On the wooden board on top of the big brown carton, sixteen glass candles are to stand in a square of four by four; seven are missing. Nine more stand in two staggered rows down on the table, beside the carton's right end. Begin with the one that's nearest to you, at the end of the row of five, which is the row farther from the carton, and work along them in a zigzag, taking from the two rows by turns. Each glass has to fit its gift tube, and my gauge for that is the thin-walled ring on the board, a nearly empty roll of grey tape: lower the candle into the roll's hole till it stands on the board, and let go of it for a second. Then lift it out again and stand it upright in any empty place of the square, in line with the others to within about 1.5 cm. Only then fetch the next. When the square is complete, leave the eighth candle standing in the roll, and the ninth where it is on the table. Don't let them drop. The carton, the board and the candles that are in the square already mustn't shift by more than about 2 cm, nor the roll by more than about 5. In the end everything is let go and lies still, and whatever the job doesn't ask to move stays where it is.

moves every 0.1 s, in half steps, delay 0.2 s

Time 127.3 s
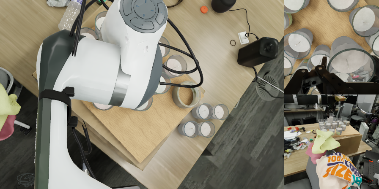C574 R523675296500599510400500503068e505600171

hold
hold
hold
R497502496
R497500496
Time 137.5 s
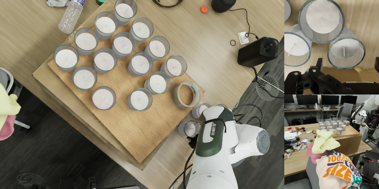C574 R620758245483598512440499420080e546628188

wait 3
R504510505
R509522508
R509536508
R510548506
R510554506
R510556506
R507548504
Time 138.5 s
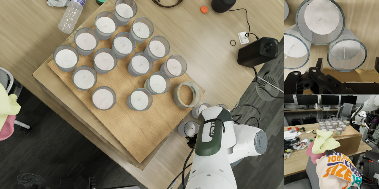C574 R620762245483598512440500420080e547629188

R505540503
R507526504
R509516505
R509510505
R510508506
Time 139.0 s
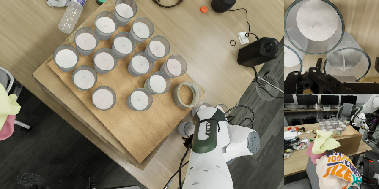C574 R619767245483598512440499420080e548632189

R509508505
R508508507
R504508505
R503504504
hold
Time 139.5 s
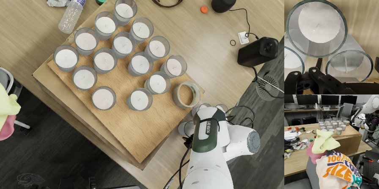C574 R620768245483598512440500420080e549633190

hold
R498496499
R497496498
R497498498
R497498498
R497498498
R497498498
R497498498
R497498498500500500460
R497498498500500500460
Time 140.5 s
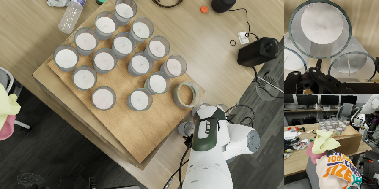C574 R621769246483598512441500420080e549634190

R497498498500500500460
R497498498500500500460
R497498498500500500460
R497498498500500500460
R497498496500500500460
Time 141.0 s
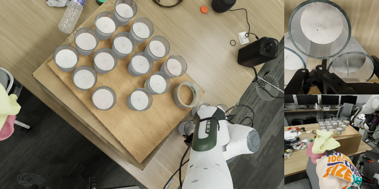C574 R621769246483598512441500420067e549634190

R497498496
R497498498
R497498498
R497498496
R486478488
R473458478
R467426477
R468398480
R477364485
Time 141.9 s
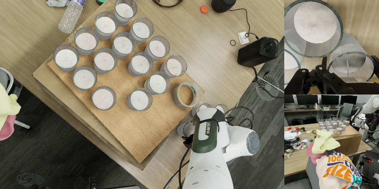C574 R618766243482598512440499420067e547630188

R484342484
R492330486497516498490
R496326491495532497490
R497328494495544497490
R495332497495548497490
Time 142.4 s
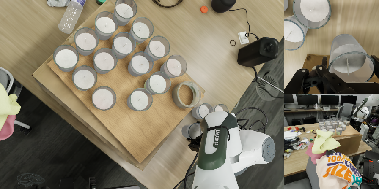C574 R616741243483597516436501423067e540616180

R491336504494550499490
R491338509492550498490
R488340516492550498490
R488340525493552496490
R481344538493552496490
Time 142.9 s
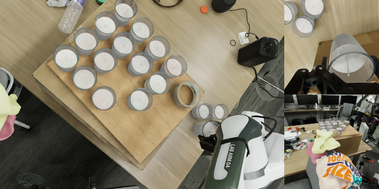C574 R613711245487597520416500445067e531605169

R478346547493552496490
R465366567493552496490
R455384585493554496490
R449426600494552494490
R446460608492550493490
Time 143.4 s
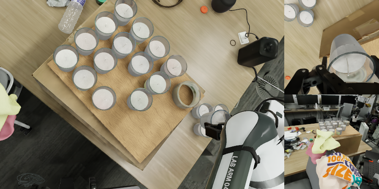C574 R605685255492597523403498474067e524600162

R457494597492544493490
R469512588493538492490
R490520568496528491490
R504520550497518489490
R515508534497512489490
